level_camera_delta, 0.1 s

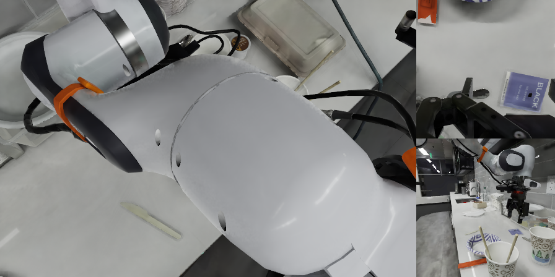R -131 672 308, 11 99 -12, -74 0 -67, 89. Camera 768, 0 95 33, 100 0 0

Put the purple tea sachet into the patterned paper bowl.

R475521499506512505500
